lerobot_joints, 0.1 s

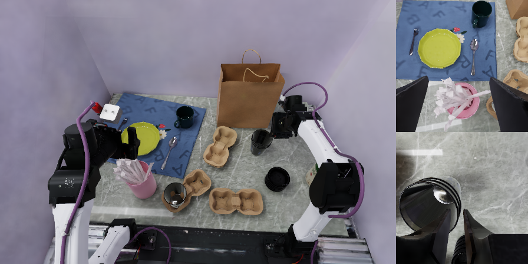R joints 3 105 88 -44 -5 7, 423 -263 133, 49 12 -86, -1 -99 -14, 20. L joints 4 51 80 -56 12 6, 238 288 351, 89 -16 -44, -17 -99 1, 87. Camera -120 39 935, 56 3 -83, 5 -100 0
{"right_j1.pos": 2.8, "right_j2.pos": 104.7, "right_j3.pos": 87.6, "right_j4.pos": -43.8, "right_j5.pos": -5.2, "right_j6.pos": 6.9, "right_grip.pos": 23, "left_j1.pos": 3.7, "left_j2.pos": 51.1, "left_j3.pos": 79.6, "left_j4.pos": -55.8, "left_j5.pos": 12.3, "left_j6.pos": 6.0, "left_grip.pos": 99}

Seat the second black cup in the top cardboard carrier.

{"right_j1.pos": 3.0, "right_j2.pos": 104.1, "right_j3.pos": 85.7, "right_j4.pos": -42.3, "right_j5.pos": -5.0, "right_j6.pos": 7.2, "right_grip.pos": 23, "left_j1.pos": 3.7, "left_j2.pos": 51.1, "left_j3.pos": 79.6, "left_j4.pos": -55.8, "left_j5.pos": 12.3, "left_j6.pos": 6.0, "left_grip.pos": 100}
